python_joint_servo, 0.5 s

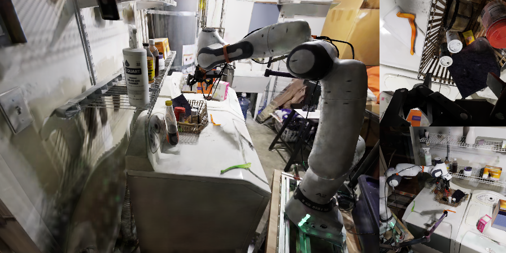R joints -28 18 5 -90 -12 122 34, 650 -317 236, 17 -22 -96, 78 63 -1, 85. Camera 265 658 630, 34 -78 -53, -90 -43 6
arm.servo_j([-0.492, 0.320, 0.092, -1.568, -0.215, 2.137, 0.597])
arm.gripper.move(0.085)

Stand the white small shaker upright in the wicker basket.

arm.servo_j([-0.494, 0.325, 0.095, -1.550, -0.196, 2.113, 0.576])
